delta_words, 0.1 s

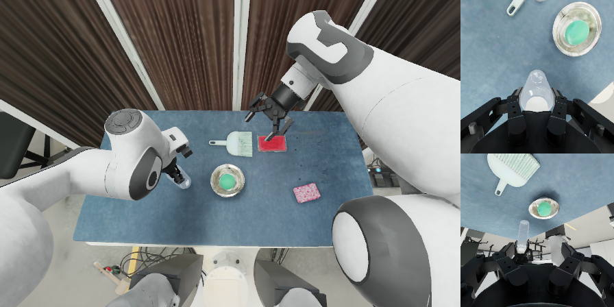R 83 549 313, -60 64 -48, 63 1 -78, 85. L -193 641 197, 4 100 -1, 63 -3 -77, 50. Camera 800, 0 92 38, 100 1 0

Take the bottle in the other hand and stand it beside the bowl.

R right 11 down 6 away 9 ccw 1 tipright 1 L left 5 down 13 away 3 ccw 1 tipleft 2 close 39
